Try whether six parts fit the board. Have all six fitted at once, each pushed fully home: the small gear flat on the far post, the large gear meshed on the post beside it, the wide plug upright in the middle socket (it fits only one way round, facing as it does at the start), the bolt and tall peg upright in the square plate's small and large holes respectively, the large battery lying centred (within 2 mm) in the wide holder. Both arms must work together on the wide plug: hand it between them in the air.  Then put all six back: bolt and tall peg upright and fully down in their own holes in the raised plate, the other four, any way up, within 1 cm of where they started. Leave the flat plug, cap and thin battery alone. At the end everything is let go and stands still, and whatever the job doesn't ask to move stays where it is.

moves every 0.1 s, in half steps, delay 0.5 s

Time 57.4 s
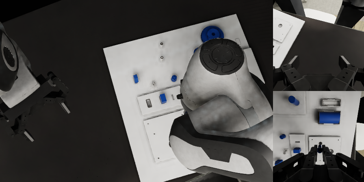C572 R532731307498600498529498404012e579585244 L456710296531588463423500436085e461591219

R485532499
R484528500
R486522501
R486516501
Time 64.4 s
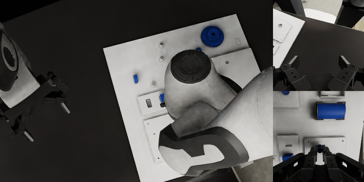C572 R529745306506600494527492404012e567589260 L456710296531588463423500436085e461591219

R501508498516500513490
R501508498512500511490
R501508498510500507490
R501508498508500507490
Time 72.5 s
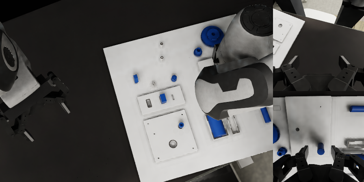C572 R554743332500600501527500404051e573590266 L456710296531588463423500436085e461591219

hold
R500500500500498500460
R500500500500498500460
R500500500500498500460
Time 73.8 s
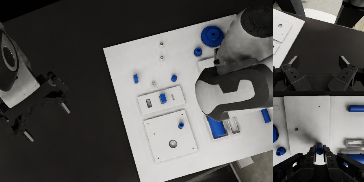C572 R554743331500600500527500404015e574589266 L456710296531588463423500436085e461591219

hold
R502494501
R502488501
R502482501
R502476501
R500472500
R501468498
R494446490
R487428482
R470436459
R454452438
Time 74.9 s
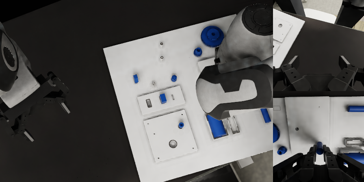C572 R554741331500600500527500404015e575589264 L456710296531588463423500436085e461591219

R442472423500500500490
R436488413
R436494413499500502490
R435496414
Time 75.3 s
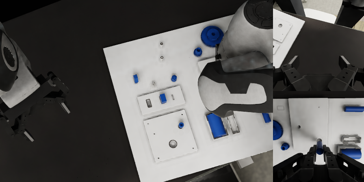C572 R553733330500600500527500404015e578587256 L456710296531588463423500436085e461591219

R451496439
R448496440500502504490
R443496437499504506490
R436496429499504506490
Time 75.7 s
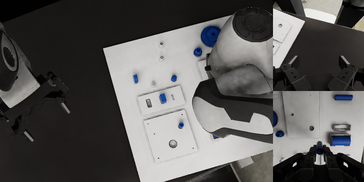C572 R545730319500600499528500404015e581585247 L456710296531588463423500436085e461591219

R447496442
R450500445
R456504451500504504490
R457506454
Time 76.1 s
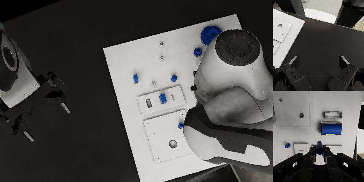C572 R538730310499600499529499404015e582585242 L456710296531588463423500436085e461591219

R459506457
R465506467
R471510478502502505490
R476514485502502505490
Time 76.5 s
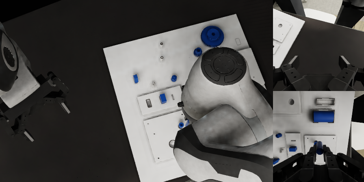C572 R531730302498600498529498404015e582585240 L456710296531588463423500436085e461591219

R479518489
R481522489
R480526491
R480528491
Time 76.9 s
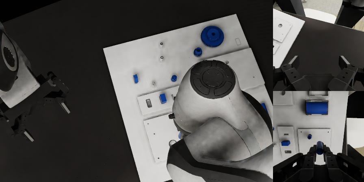C572 R528731297498600497529497404015e582585239 L456710296531588463423500436085e461591219

R481524494
R482520495
R484516496
R485512499
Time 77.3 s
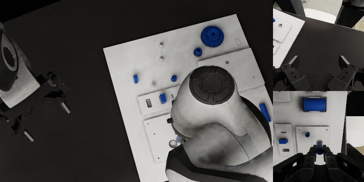C572 R527732295497600497529498404015e581585240 L456710296531588463423500436085e461591219

R485510499
R485508499
R488508498
R491506500
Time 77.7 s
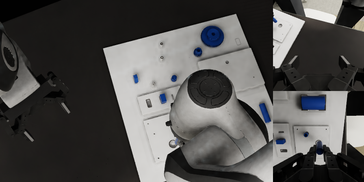C572 R526734294497600497529498404015e579585242 L456710296531588463423500436085e461591219

R493504501
R496502503
R496498503
R496498503
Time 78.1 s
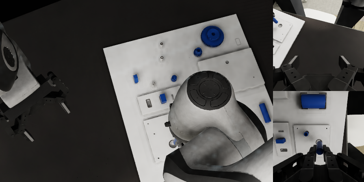C572 R525735294496600497528498404015e579585242 L456710296531588463423500436085e461591219

R496496503
R496498503
hold
hold
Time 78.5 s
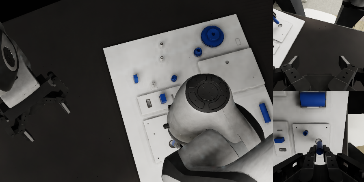C572 R525736294496600497528499404015e577585243 L456710296531588463423500436085e461591219

hold
hold
R501506498497500496490
R498512499497500494490
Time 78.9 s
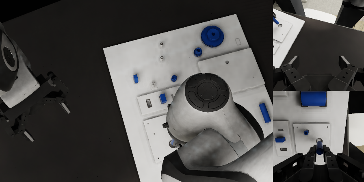C572 R524735294495600498528499404015e577585244 L456710296531588463423500436085e461591219

R498514499498500492490
R500514500498500492490
R504512505499498493490
R508508507499498493490
R509506509499498493490
R509504509501498494490
R510502510
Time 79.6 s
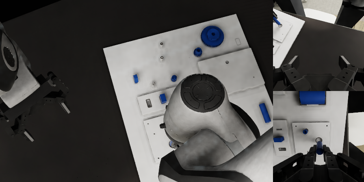C572 R523737293497600497527497404015e575585245 L456710296531588463423500436085e461591219

R511502508
R511502508
R511504508
R510504507500498496490
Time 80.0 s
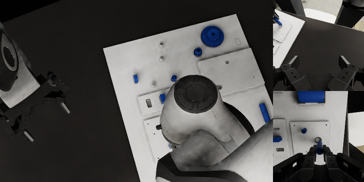C572 R523738293498600496527497404015e574586247 L456710296531588463423500436085e461591219

R506504506
R503504504
R501502503498500495490
R502502501
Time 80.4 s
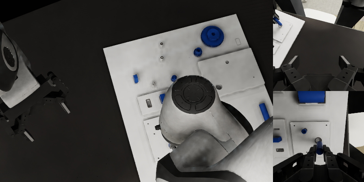C572 R523738294500600497527497404015e573586247 L456710296531588463423500436085e461591219

R502502501
R504504502
R504504502
R502504501
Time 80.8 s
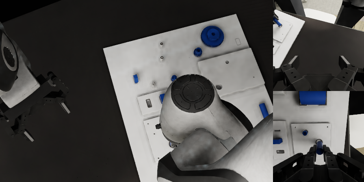C572 R523739294501600496527496404015e573586248 L456710296531588463423500436085e461591219

hold
R500504500499498497490
hold
hold
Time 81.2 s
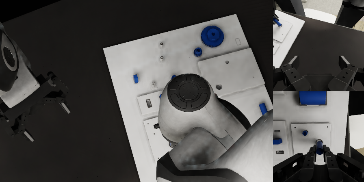C572 R523739294502600496527496404015e572586249 L456710296531588463423500436085e461591219

R500504500499500497490
hold
R500504500
hold
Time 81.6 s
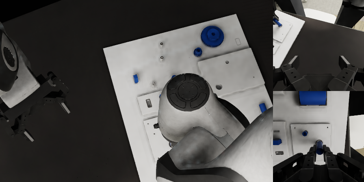C572 R523740294503600496528495404015e571586249 L456710296531588463423500436085e461591219

R500504500499500497490
hold
R499504502
hold
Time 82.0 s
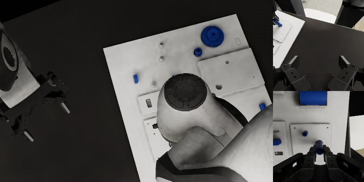C572 R523740294504600496528495404015e571586250 L456710296531588463423500436085e461591219

R500504500
hold
R500504500
R499504502
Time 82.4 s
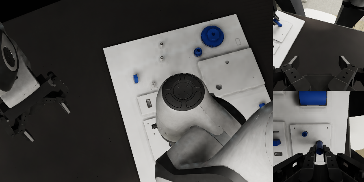C572 R523741294505600495527494404015e570586251 L456710296531588463423500436085e461591219

R499504502
R499506502504500502490
R499506502
R500506500508500507490
